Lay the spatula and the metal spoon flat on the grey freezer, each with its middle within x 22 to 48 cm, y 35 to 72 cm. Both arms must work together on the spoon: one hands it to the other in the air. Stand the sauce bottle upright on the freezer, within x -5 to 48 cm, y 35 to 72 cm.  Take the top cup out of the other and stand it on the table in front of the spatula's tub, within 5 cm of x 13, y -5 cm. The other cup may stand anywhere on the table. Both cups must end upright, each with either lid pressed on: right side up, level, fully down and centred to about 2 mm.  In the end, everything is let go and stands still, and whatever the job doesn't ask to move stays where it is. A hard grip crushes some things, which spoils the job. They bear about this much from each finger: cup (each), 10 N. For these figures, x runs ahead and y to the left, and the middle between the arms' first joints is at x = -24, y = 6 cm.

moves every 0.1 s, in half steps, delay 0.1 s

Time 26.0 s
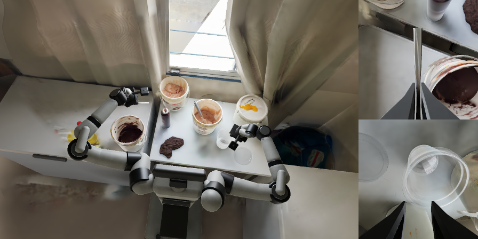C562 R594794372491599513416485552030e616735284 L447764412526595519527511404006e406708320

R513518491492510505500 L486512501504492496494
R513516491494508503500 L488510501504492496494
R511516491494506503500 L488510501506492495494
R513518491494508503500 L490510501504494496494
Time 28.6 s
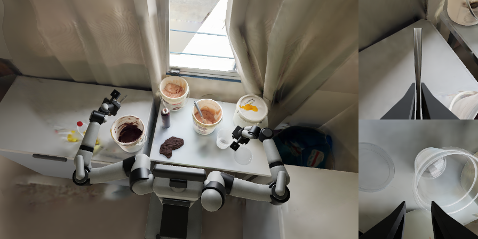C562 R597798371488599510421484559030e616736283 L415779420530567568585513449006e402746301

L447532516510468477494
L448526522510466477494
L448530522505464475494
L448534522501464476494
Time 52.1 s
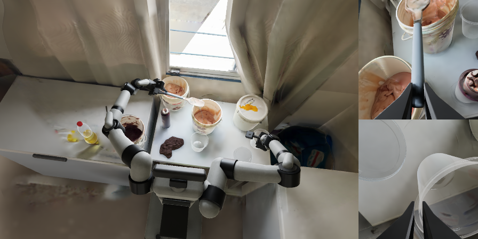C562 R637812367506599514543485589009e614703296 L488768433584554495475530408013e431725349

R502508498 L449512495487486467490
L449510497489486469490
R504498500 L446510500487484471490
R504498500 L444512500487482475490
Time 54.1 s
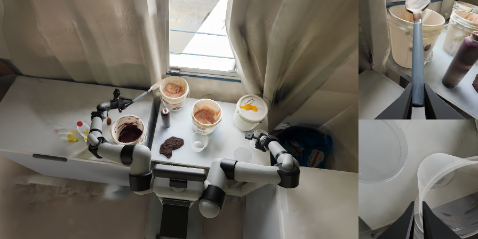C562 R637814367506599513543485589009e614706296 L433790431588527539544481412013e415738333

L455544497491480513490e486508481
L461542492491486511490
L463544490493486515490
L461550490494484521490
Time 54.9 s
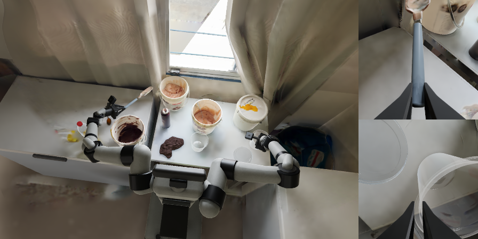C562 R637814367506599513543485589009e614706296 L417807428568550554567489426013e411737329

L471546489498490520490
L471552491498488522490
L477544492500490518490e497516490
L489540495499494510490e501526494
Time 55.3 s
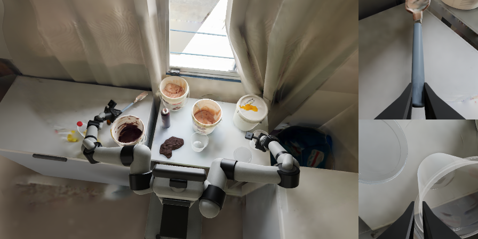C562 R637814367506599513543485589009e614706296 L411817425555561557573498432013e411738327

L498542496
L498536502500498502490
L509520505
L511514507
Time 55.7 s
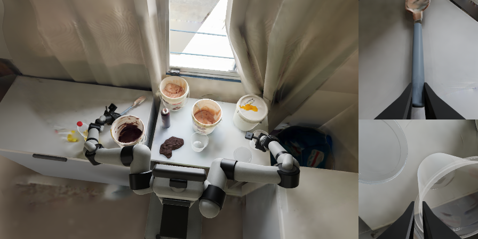C562 R637814367506599513543485589009e614706296 L409824424552564557574500433013e412742327

L509514507
L509516505
L512518503
L511516505
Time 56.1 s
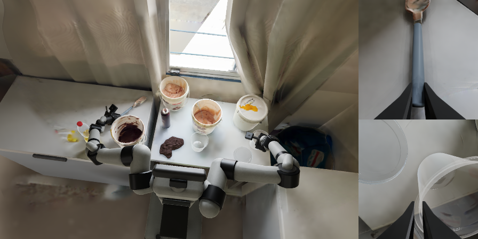C562 R637814367506599513543485589009e614706296 L408827424552564557574500433013e414745328

L511516505
L511516505
L510514501
L510510499
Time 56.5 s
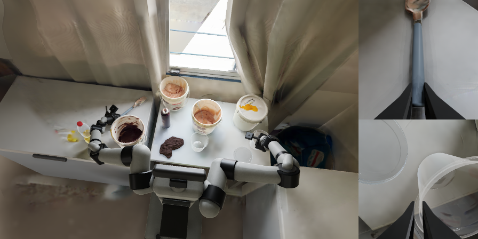C562 R637814367506599513543485589009e614706296 L409828425552563558574501433013e415747329

L508508497
L508508497
L508508497
L508508497
L508508497
L506506497
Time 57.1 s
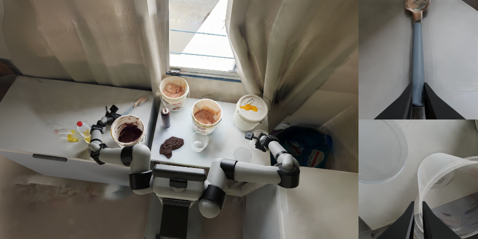C562 R637814367506599513543485589009e614706296 L409829425552562558574500433013e415747329

L502504498
hold
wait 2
R500500500500500500518 L500502498500500500534
R500500500500500500518 L500502498500500500534
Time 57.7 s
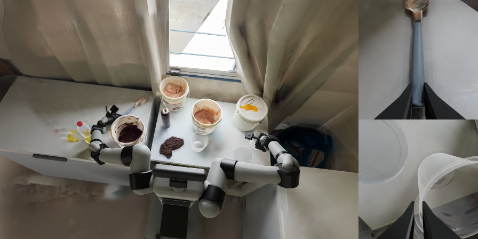C562 R637814367506599513543485589014e614706296 L410829425553562558574500433018e415748329

R500500500500500500513 L500500500500498500527
L501494506502500500507
L497490508
L500496504
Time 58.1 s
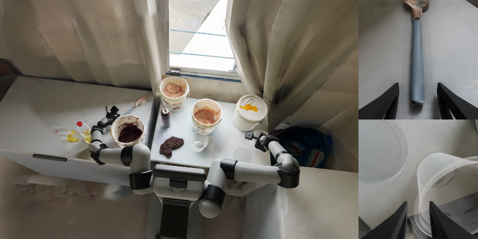C562 R637814367506599513543485589026e614705296 L410830424553563557574499433044e415748329

L500496504
R492466497500498498540 L496466500
R485432492498496496540 L494438497
R468444497495482488540 L489426495498502504500
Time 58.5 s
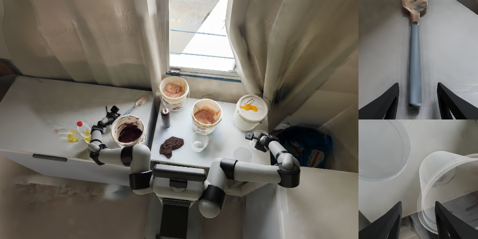C562 R636809364507599511543487589059e613702297 L412825424555561557573499432044e413744328

R456476505492472483531 L485432495497504506500
R445514496485470490519 L512452503494518505500
R449528489481472496507 L535468506490528505500
R461538488478474502500 L553482511488534505500
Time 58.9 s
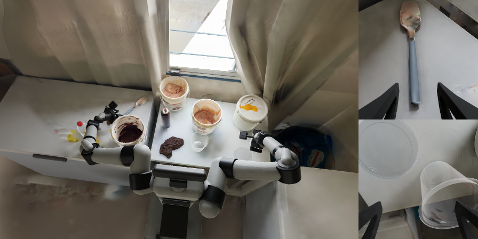C562 R627806366514599506524491597089e611697299 L413815423558566548565498424044e411736328

R460546486475476509500 L558482518488536505500
R464556484471476515500 L560482520488538505500
R468558485472478517500 L561480522488538505500e534518541
R468560483472480517500 L563482522488536505500e541518544
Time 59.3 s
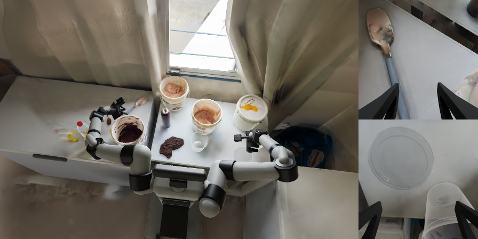C562 R621814366507599490507509599089e613705302 L424812426564573525542494409044e416737335

R466562479470480517500 L564486517488536503500
R480546478479488512500 L564482511487536507500
R492528477488496505500 L568472513489534509500
R497510486 L564454511492528515540
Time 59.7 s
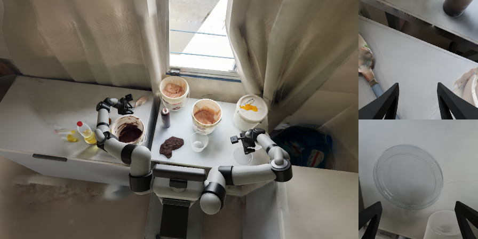C562 R617822364501598478497522598089e614715304 L435810427563578501519486403044e424737343

R498502496 L559444508492524521540
R498502496 L532462501496516517531
R498500496 L524458498497512514512
R498500496 L527456487494512521500
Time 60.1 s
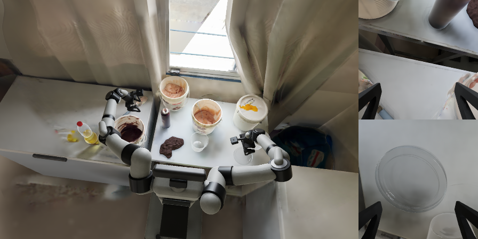C562 R617822364501598478496522597089e614716305 L445801429554584491508484402088e426731346

R498502496 L527464489496510517500
L538456496502512504500
L543464485500512498500
L550474477501512486500
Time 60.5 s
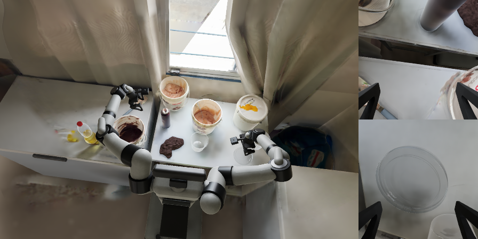C562 R617822364501597478496523597089e614715305 L453793427548587486499484401088e424727345

L554484474503512474500
L547490473507512469500
L545502469505512467500
L544498475505510469500
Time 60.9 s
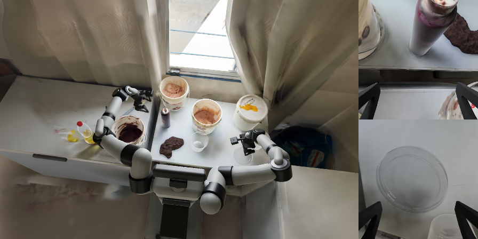C562 R617822364501597478496523597089e614715305 L465791421563576482486488402088e422729342

L538494482505508473500
L531496485506506479500
L515498492503504488500e500500498
L512498495501502490500e502496500
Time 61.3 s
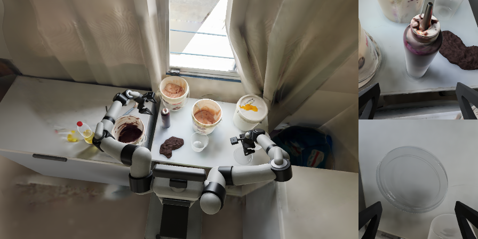C562 R617822364501597478496523597089e614715305 L472790418572566481479494402088e421732341

L514494497503502490500
L517494494503504490500
L515500492501502490500
L515502490501502490500
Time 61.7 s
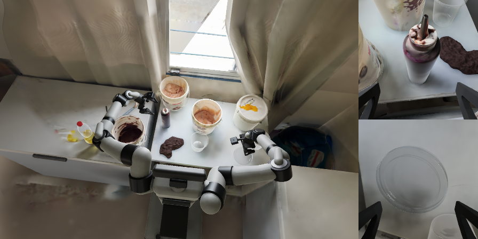C562 R617822364501597478496523597089e614715305 L474788417576562481478497403088e421732341

L517500490501504490500
L517498492501504490500
L514498495501502494500
L508500497
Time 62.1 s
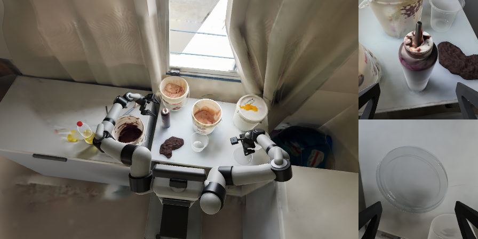C562 R617822364501597478496523597089e614715305 L476789416578559480476499403088e421734340

L504498500
hold
hold
R500522504 L521506494
R503544508 L541514490
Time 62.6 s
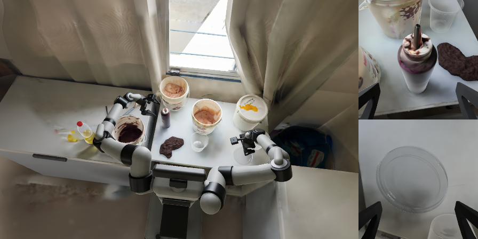C562 R616823364501597478496522597089e614717306 L477789416579559481476501403088e421734340

R502554504 L551522485
R502552496 L548534483
R500536500 L546538483
R500526504e490500523 L547538485
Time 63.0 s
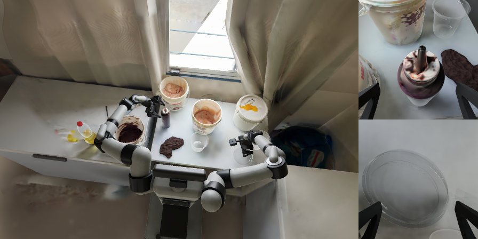C562 R617832364501597476496524597089e613721309 L487793414579558481476501403088e422736340

R500516502e492490521 L529524491498502500460
R504510496 L513512493498502500460
R505506491 L502506496498500502467
R503506490 L498506498498500502486
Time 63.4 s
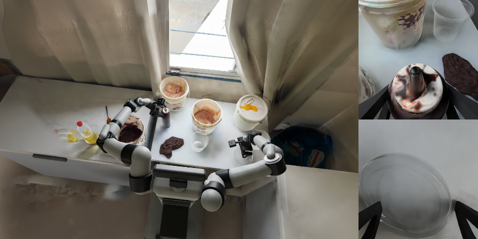C562 R617834363501597476496524597089e612720312 L491795413580557480476501403053e423738341

R502504478e503484494 L498506498498500502489
R503502468e505478489 L498506498498500502490
R504500459 L500504498498500502489
R504500461 L498504498
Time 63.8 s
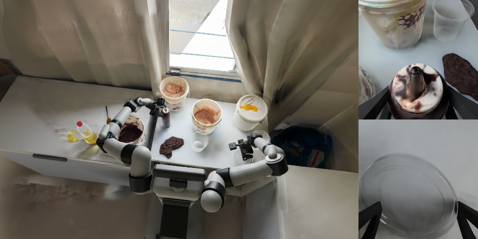C562 R617835356501597476495524597089e612717310 L491795413580557480476501403053e423738341

R504502461 L498504498
R502500464 L498504498
R502500462 L498504498
R502500462 L500504498
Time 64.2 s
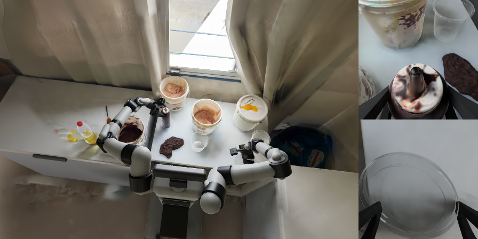C562 R617834348501597476496524597089e613714307 L491795413579558480476500403053e423738341

R503500470
R504500477
R499498494504484500500
R494496505502466500500
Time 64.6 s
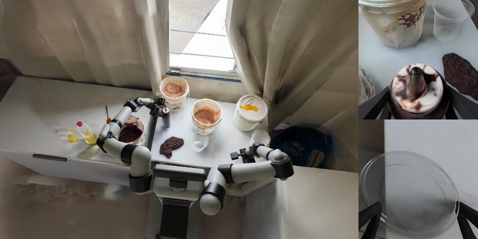C562 R618835342502597477493523597089e613710306 L491795413579558480476500403053e423738341

R489494507502460500500
R489494507502460500500
R488496503502458502500
R490496503504458502500
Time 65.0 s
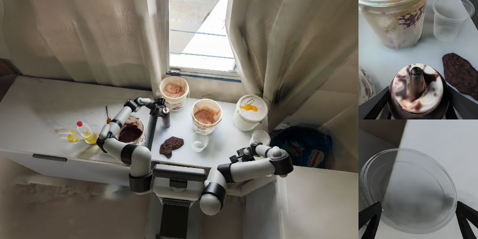C562 R616833343508597478466524591089e611707309 L491795413579558480476500403053e423738341

R490498499502458500500
R490498497500460500500
R491500495500460502500e495492507
R489502495502460502500e496494504
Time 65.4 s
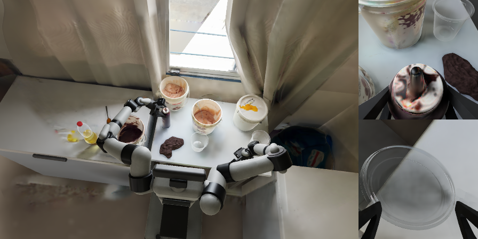C562 R615832343515597481441524577089e609705312 L491795413579558480475500403053e423738341

R487502493502460502500
R489500493500460502500
R491500493500460502500
R491502491500462502500
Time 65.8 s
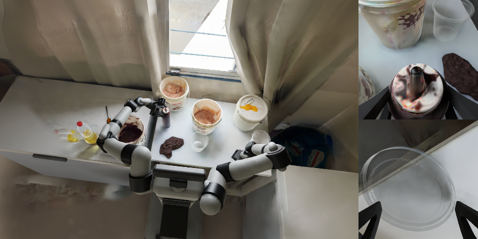C562 R614832342520597487422524557089e608703314 L491795413579558480475500403053e423738341

R499500488500476504500
R511498489500492502500
R519496486
R521494490
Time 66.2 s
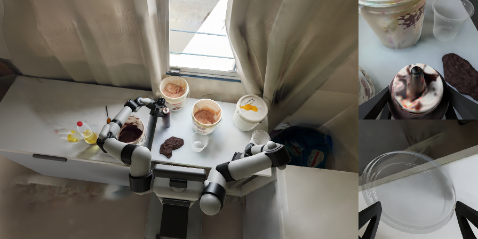C562 R615832339520597488416523549089e607702315 L491795413579558480475500403053e423738341

R523496492
R520496496
R518496496
R510498499
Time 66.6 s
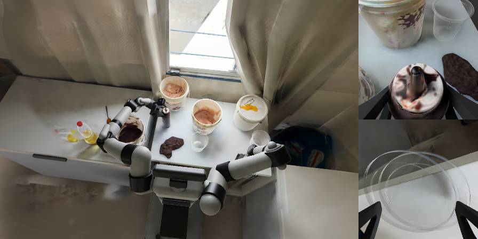C562 R618832336520597488416523549089e607701314 L491795413579558480475500403053e423738341

R510498499
R512498499
R516498496
R514498497
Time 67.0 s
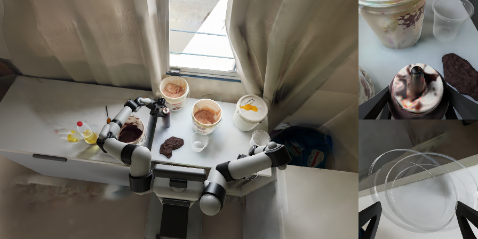C562 R621832335520597488416523549089e607701314 L491795413579558480475500403053e423738341

R508498497
R504498502e505500491
R503498506e505500491
R502498504
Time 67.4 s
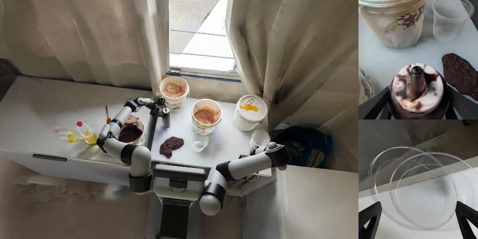C562 R621831335519597488416523549089e607701314 L491795413579558480475500403053e423738341

hold
hold
hold
hold
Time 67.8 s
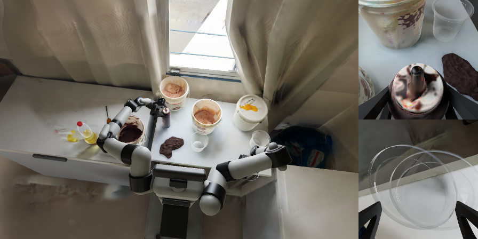C562 R622831335520597488416523549089e607700313 L491795413579558480475500403053e423737341

R498486502 L496472500
R496474502 L494442503
R493470507 L492426505
R488464505 L476430521506494495490
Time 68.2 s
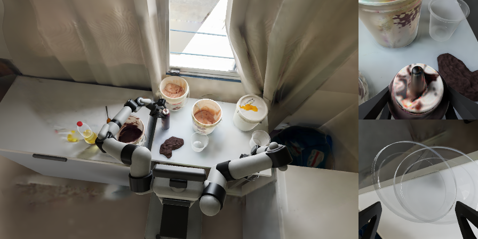C562 R622828336521597489416523549089e606697313 L490794410577559477475494403053e422735340

R486458503 L464436536511492493490
R490472503510546497500 L452454537510490495490
R492490505519590492500 L450462537507490493490
R499500492510578499500 L445468536507488493490e487504491
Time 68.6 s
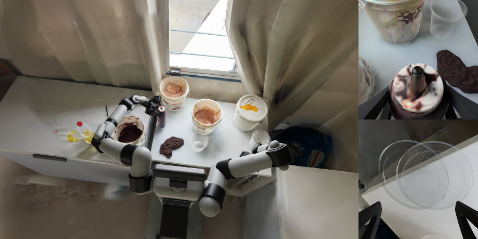C562 R622822336520597488437522574089e605693311 L481791413578560482480496402053e419733339

R496502482497546514500 L447468536507488493490e489506491
R508500481494536517500 L447470534508488495490
R512500479494536517500 L447472534508488495490
R505502475494536519500 L445468536510488495490
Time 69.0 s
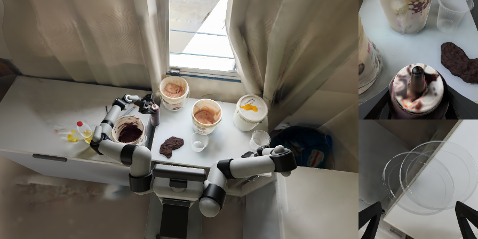C562 R622822332504598482459518590089e608695306 L471791417580559488488495401053e418734337

R508502477494536517500 L444466538508488495490
R508500479494536517500 L446464538508488495490
R506500479492536517500 L448464540510486495490
R506502479492538517500 L452466539512486495490
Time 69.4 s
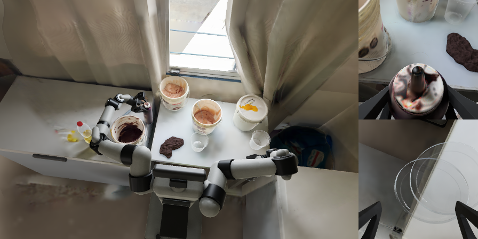C562 R624822328488597478482519596089e610698304 L458792422580560495498495400053e417734337

R504504477494536519500 L450468537510486495490
R505504475494536519500 L450468537510486495490
R505504475492536519500 L450468537510486495490
R504504477492536519500 L455474535510488495490
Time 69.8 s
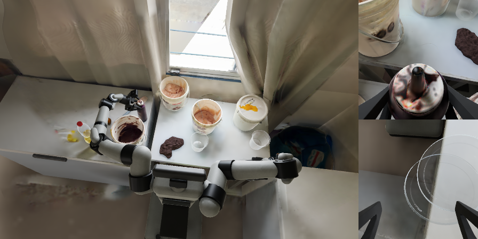C562 R626822324470593481505522598089e612702301 L448792426580560503508495400053e418735338

R504506477492536519500 L457478535510490495490
R502508478492536519500 L475498527510494495490
R502506480492536519500 L490520519508496497490
R500506480490536519500 L499514512506498499490
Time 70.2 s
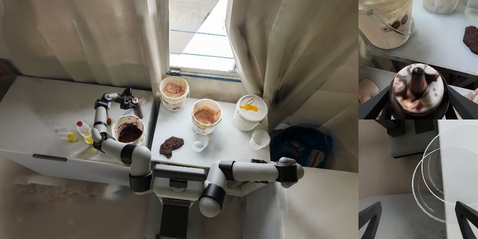C562 R627822321454588486526528592089e614707298 L442792430581558509512499401053e420737340

R500506482492536519500 L501506506
R500506484492536519460 L498506504
R500506484492536519460 L498504504
R501506488492536517461 L498504502
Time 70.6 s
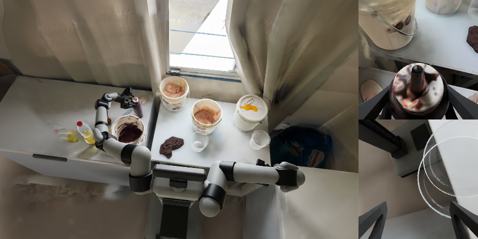C562 R628823318440580496544537582055e615711295 L442792431581558509512499401053e422738341

R503508486490538517481 L498504502
R501506490490538519500 L498504502
R501506490490536519500 L498504502
R501506492490536517500 L498504502
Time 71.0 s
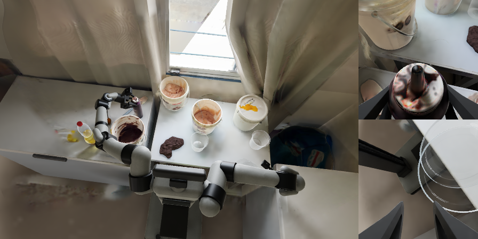C562 R628824316431572507558548566035e616716292 L442792431581558509512499401053e422738341

R501506494490536517500 L498506502
R500506496490536517500 L498504502
R500506498492536519500 L498504502
R500504498492538519500 L498504502
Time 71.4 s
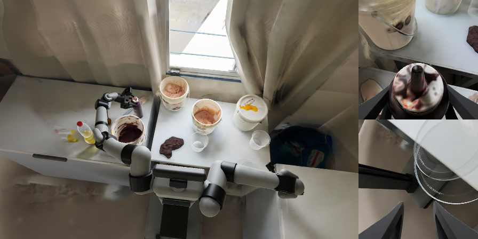C562 R629825315427565521566559546035e616719290 L442792431581558509512499401053e422738341

R500506498490538519500 L498504504
R500504498490536519500 L498504502
R500504500492536517500 L498506502
R500506498490536517500 L498506502e505494506
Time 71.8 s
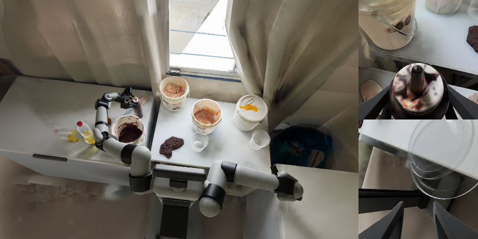C562 R630826314427558537568570524035e616722288 L442792431581558509512499401053e422737341

R500504500490536519500 L498504502e505494506
R500504502492536519500 L496504504
R500504500492536519500 L496506504
R500504500492536519500 L498504502
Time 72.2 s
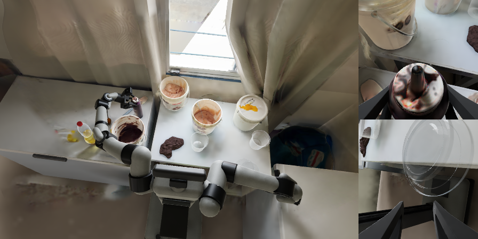C562 R630827314432552551562578503035e616723287 L442792431581558509512499401053e422736342

R502504500492536519500 L498504502
R502504500492536519500 L498504502
R500504502492538519500 L498504502
R502506500492536521500 L498504502
